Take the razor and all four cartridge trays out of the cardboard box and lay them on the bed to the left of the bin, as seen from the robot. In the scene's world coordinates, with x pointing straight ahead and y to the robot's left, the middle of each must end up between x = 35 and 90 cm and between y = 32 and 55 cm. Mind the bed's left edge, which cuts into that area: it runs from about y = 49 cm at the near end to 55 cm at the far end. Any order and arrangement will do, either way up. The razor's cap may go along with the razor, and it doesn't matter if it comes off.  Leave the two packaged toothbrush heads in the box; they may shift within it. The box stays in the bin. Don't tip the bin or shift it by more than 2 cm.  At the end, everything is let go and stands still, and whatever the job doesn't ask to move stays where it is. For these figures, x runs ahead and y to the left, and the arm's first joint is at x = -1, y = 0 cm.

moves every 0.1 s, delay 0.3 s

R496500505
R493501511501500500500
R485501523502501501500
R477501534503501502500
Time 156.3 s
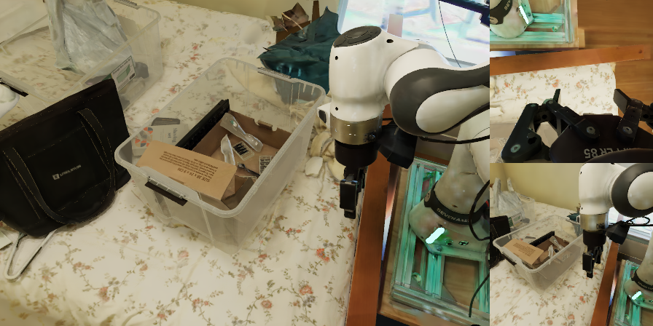C550 R551664360515596478459485410088e658570378

R471500542503501502500
R468500545503500502500
R467500544
R467500544503500501500
R466500544503500501500
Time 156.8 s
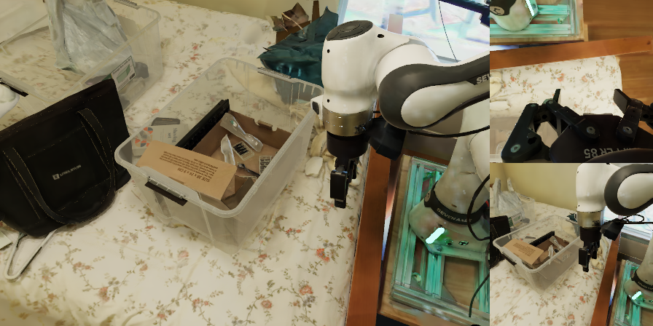C550 R547665369513597480457488410088e654569378

R467500543503500501500
R467501543503500502500
R467501544503500502500
R468501544503500502500
R467502545503500502500
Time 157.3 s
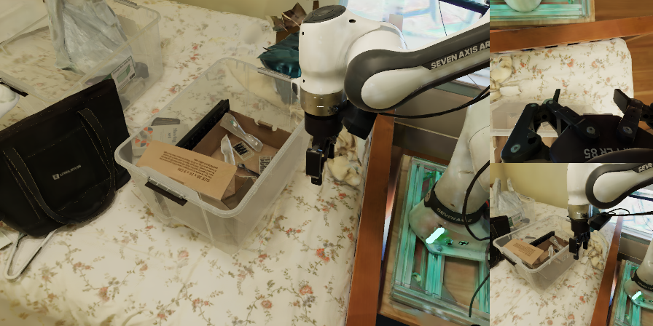C550 R538665384512598484456491411088e644566379

R467502546503500502500
R468503545503499502500
R468503545503499502500
R467504545503500502500
R468504545503500502500
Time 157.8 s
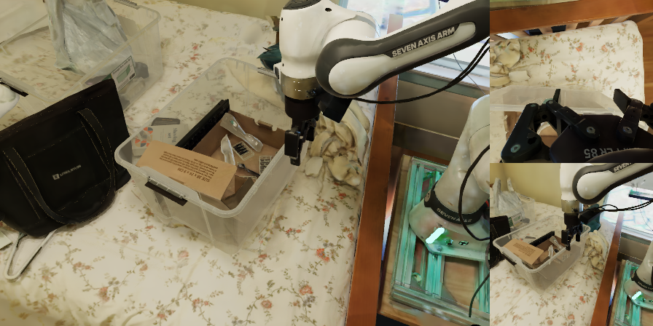C550 R528667399509599487454493411088e634564383

R468506546503500502500
R468507546504500502500
R468508545504500502500
R468509546503500502500
R468509546503500502500
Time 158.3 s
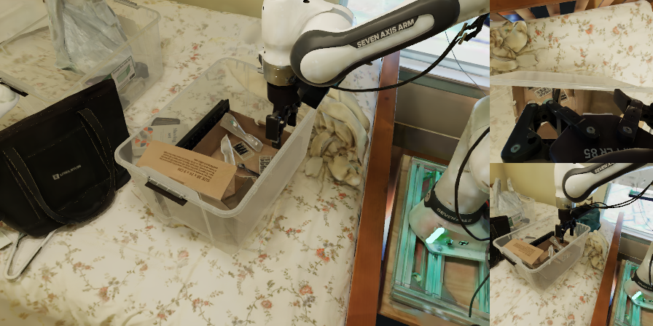C550 R519669414506599491453495412088e623564387

R469509546503500502500
R469510547503500502500
R469511547503500502500
R469511546503500502500
R471510543503500502500
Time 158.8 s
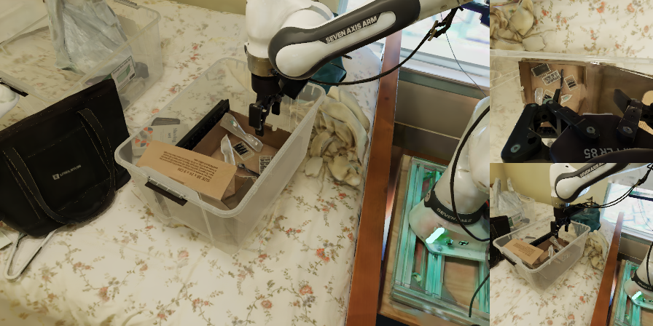C550 R509673429504600494451497413088e612566393

R474508538503500502500
R477506533503500502500
R482503524
R485502521
R487501519
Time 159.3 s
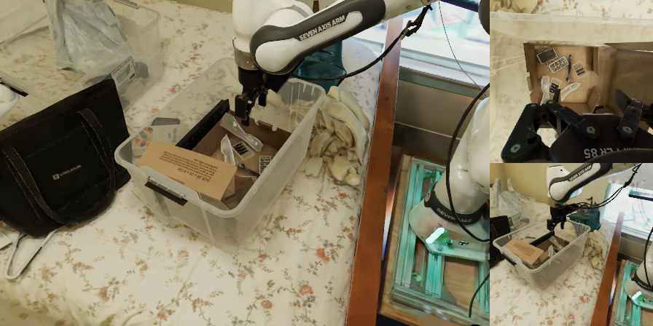C550 R501678443502600497449499414088e602569399

R488500519
R489500518
R490500517502499502500
R491500516
R491500516
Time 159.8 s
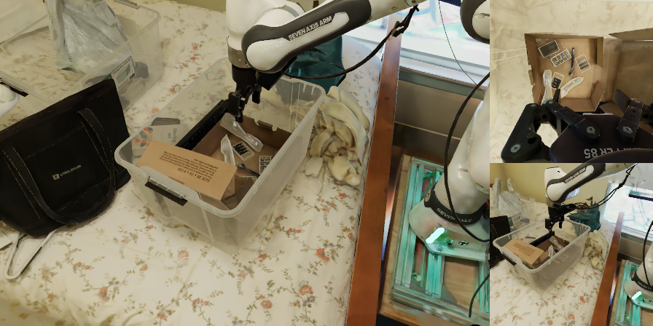C550 R497679448502600498448499414088e598571401

R492500516
R493499514
R494499511
R495498509
R496498508
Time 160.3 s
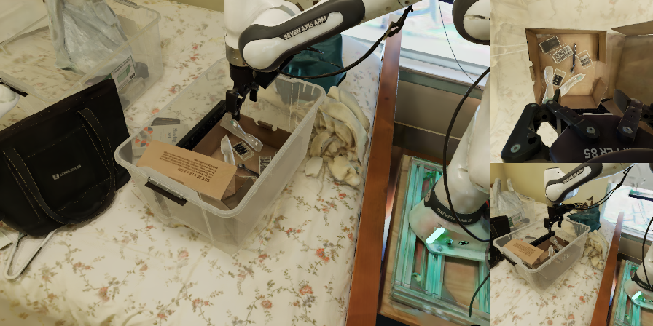C550 R495680451501600498448499415088e596572403

R496497508
R496497508
R497498507
R498499505
R499500503
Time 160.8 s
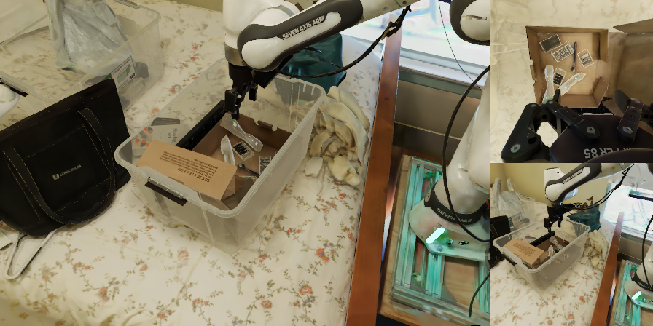C550 R495680452501600499448499414088e595573403

hold
hold
hold
hold
R501503500501499498500
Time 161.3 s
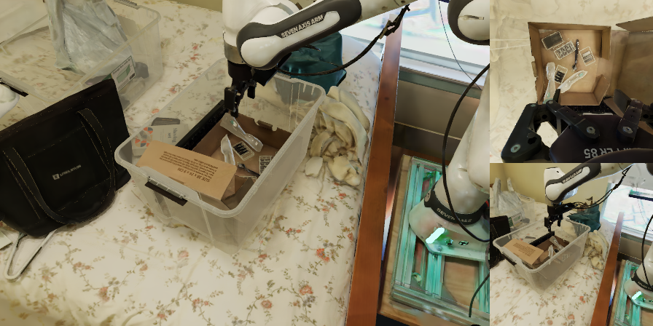C550 R494680454500600500449500414088e595573404

R502507500501497497500
R504514501501494493500
R505520501501492491500
R507527501500488486500
R509532500500486483500
R509536501499484481500
R509537502499484480500
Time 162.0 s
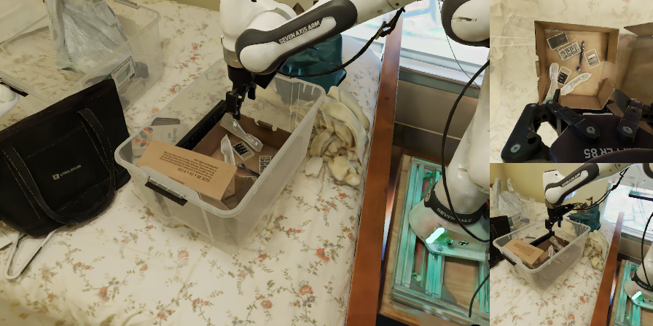C550 R496684455505600502455504411088e592575405

R510538502498484480500
R510538503498484480500
R512540504497484480500
R513540504496485479500
R514541504496486480500
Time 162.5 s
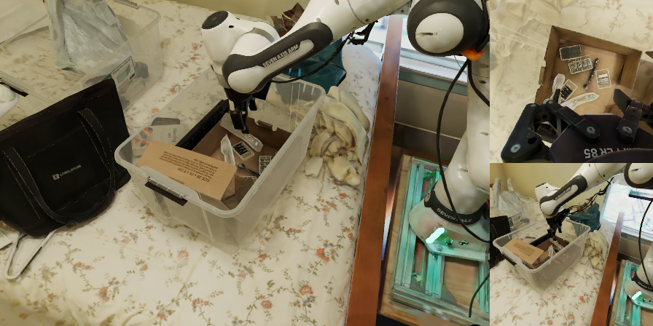C550 R500698457526596505476512404088e582582409

R515541504496487481500
R512533503496490485500
R514531503497491486500
R516529503497492487500
R512519502498495490500
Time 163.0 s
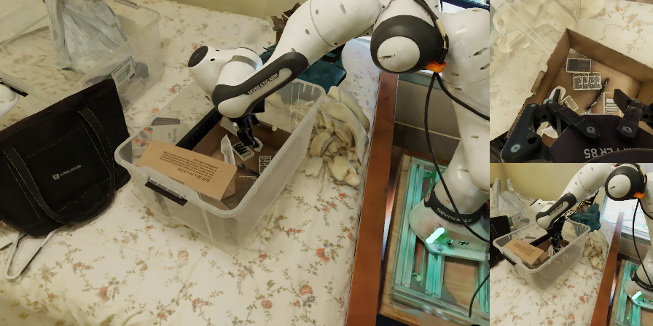C550 R506716460546588508497510401088e570594413

R513518501499497493500
R513515502499498494500
R514513502499498495500
R511509502500499496500
R510508502
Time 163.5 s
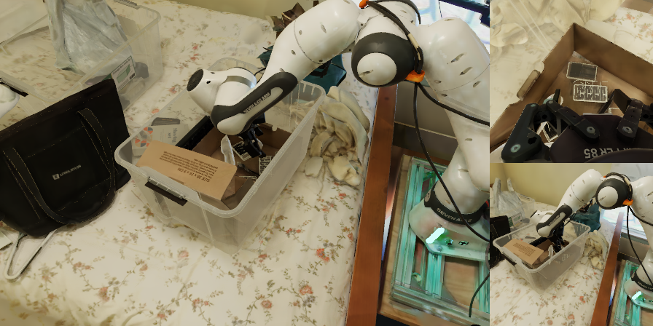C550 R511728461555583509507506400088e565603416

R509507501
R509507501
R509507501
R509507501500499499500
R509506500
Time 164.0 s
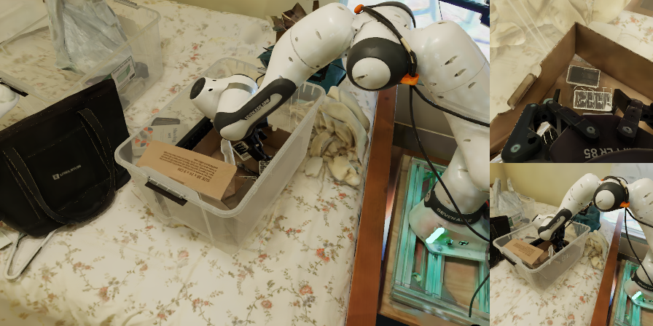C550 R515732462558581509508505400088e563605416

R509506500
R509506500
R507503500
R506501500
R505499499
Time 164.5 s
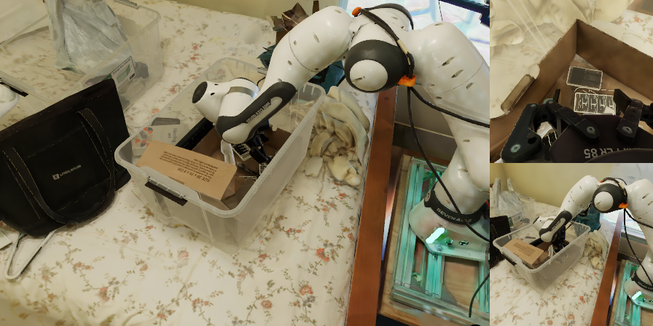C550 R517735462559580509509505401088e563607417

R504498499
R504498499
R504498499
R504497499
R503496499
R502495499
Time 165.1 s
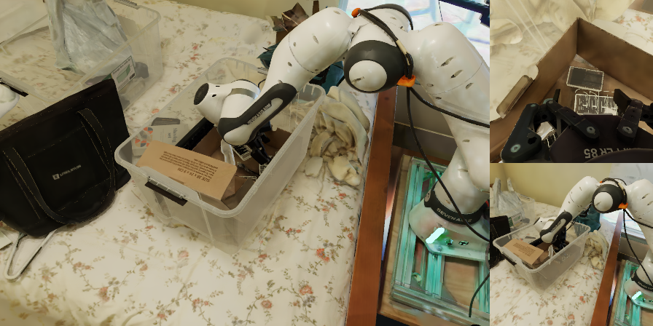C550 R518737462559580509509505401088e563607417

R501495499
R500496499
hold
hold
hold
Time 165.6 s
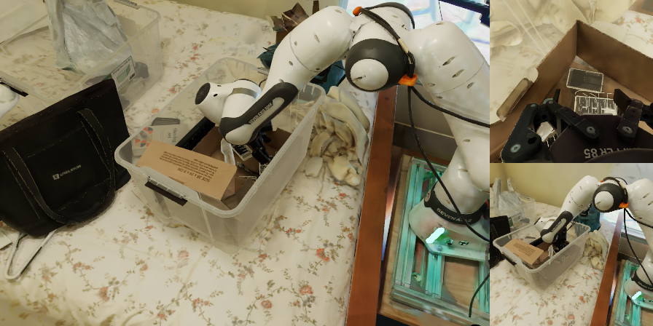C550 R518736462559580509509505401088e563606417

R500502499
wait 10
R504506503
R508511505
R514519506
R519526506500499500500
R520529505
R519528504
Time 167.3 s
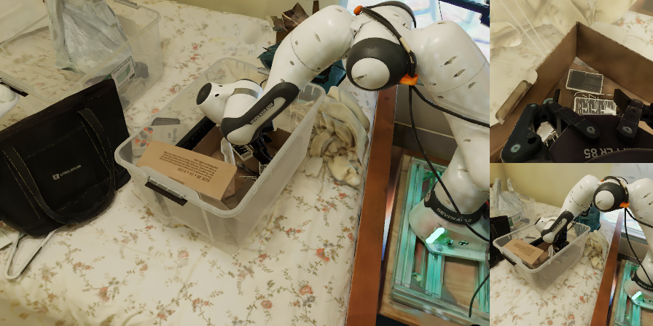C550 R520737462559581510509505401088e563606417

R514521503
R509515502
R503508500
R500504499
R499503499
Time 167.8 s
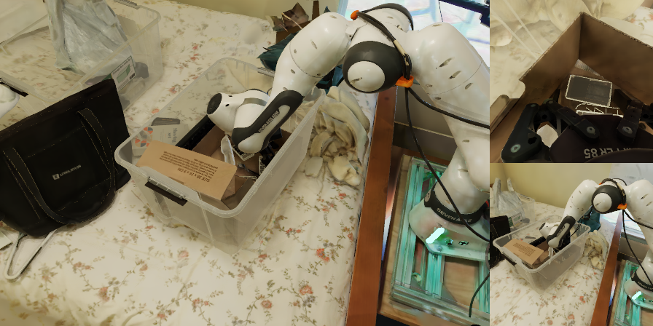C550 R526746463559580511511505401088e563607418

R499502499
R499502499
R499502499
R499502499
R499502499
R500502499
R500502500
R500502500500501501460
R500502501500501500460
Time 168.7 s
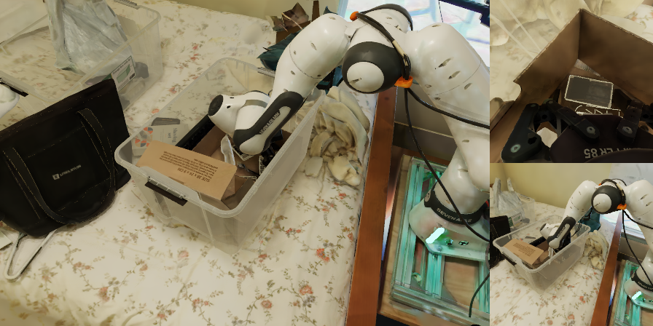C550 R526747463559580511510506401088e563608418

R500501501500500500460
R500500500500500500460
R500500500500500500460
R500500500500500500460
R500500500500500500460
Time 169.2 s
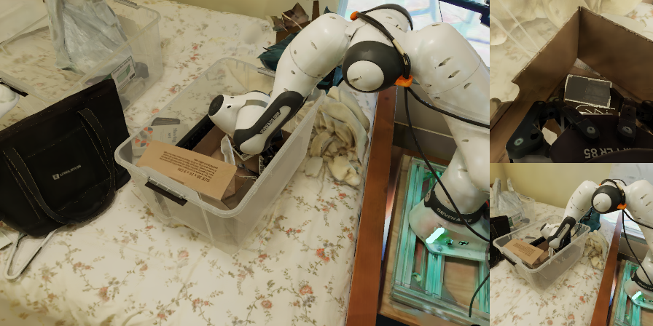C550 R526747463558581510510505401074e563608418

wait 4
R499496500
R498491500
R495479499
R492467499
R489451498
R489439496
R490438495
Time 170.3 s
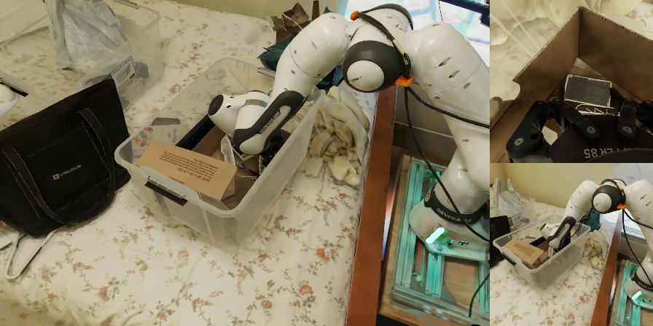C550 R525746463558581510510506401074e563607418

R492443494
R497460493498499498490
R501475493497499498490
R503486493497499497490
R505491493497499497490
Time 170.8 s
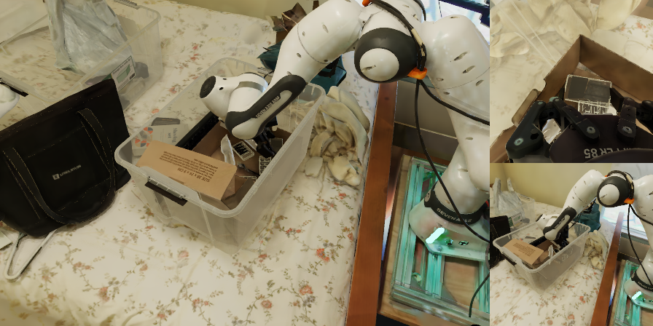C550 R520730464557582512509508401074e567601416

R504492493497499497490
R504492493497499498490
R502493494
R500493495
R500494497
